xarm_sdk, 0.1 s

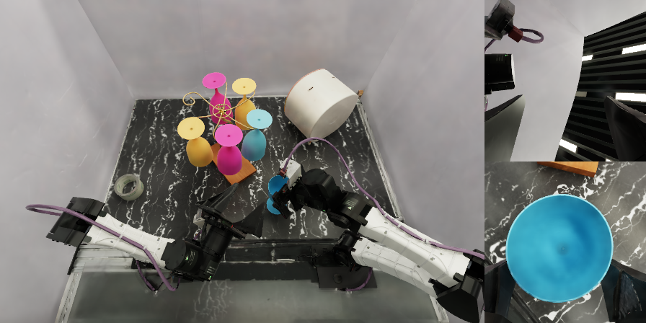R 176 -109 131, 53 60 -60, 75 -66 1, 88. L 79 11 343, 89 -44 12, 25 68 69, 88. Camera -125 10 852, 51 2 -86, 0 -100 -3
right.set_servo_cartesian([175.6, -109.2, 130.9, 179.2, -53.2, 49.6])
right.set_gripper_position(850)
left.set_servo_cartesian([78.5, 10.8, 342.6, 80.2, 45.7, 56.6])
left.set_gripper_position(850)

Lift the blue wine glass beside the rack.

right.set_servo_cartesian([190.1, -94.6, 121.8, 178.9, -54.5, 48.8])
left.set_servo_cartesian([78.6, 10.8, 342.4, 80.2, 45.6, 56.7])
